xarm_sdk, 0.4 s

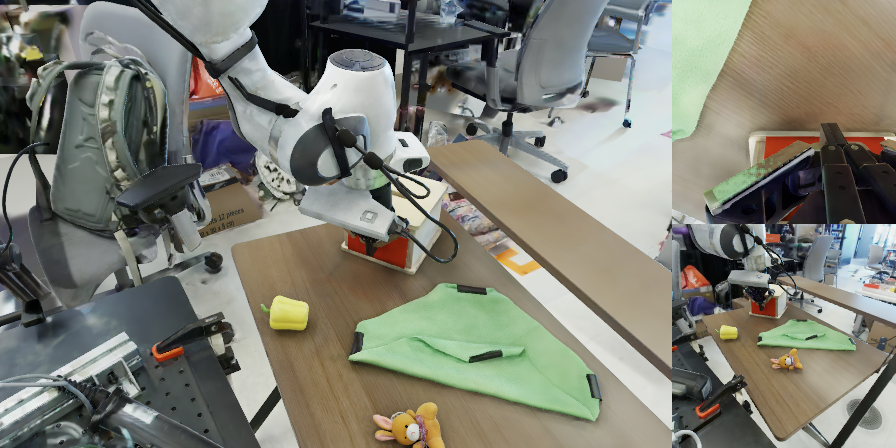R 626 175 61, 17 10 -98, -55 84 -1, 0. Camera 265 -365 579, 39 71 -59, 88 -48 0
arm.set_servo_cartesian([625.5, 174.9, 60.9, -179.7, 11.2, -146.7])
arm.set_gripper_position(4)

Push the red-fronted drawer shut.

arm.set_servo_cartesian([631.8, 185.0, 60.6, -180.1, 9.6, -147.9])
arm.set_gripper_position(0)
